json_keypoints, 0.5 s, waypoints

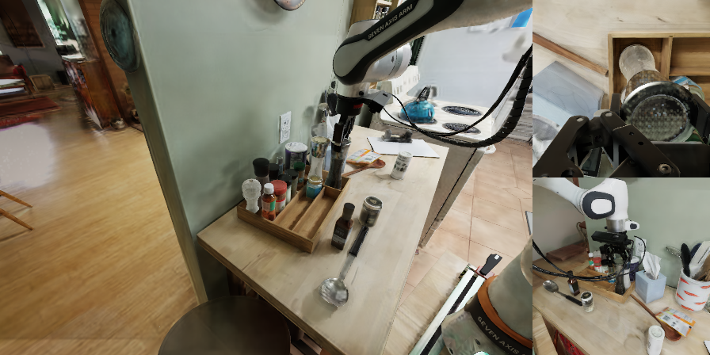R 515 -122 193, -1 0 -100, -35 94 0, 66. Camera 105 481 533, 67 -48 -57, -58 -81 0
{"arm": {"points": [515.9, -122.6, 312.7, 530.2, -162.5, 192.5, 499.9, -82.3, 192.9]}}

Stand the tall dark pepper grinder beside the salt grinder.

{"arm": {"points": [510.5, -119.4, 297.6, 518.3, -140.1, 177.5, 502.1, -98.1, 177.7]}}
